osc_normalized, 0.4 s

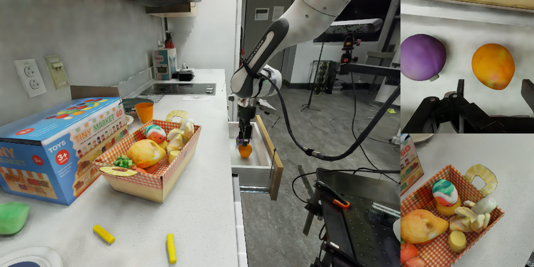R 494 -321 113, 1 9 -100, -39 92 8, 72. Camera 375 451 546, 34 -82 -46, -93 -38 -2

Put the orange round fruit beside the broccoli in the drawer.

[0.009, 0.022, 0.710, -0.028, -0.059, 0.123, -0.64]
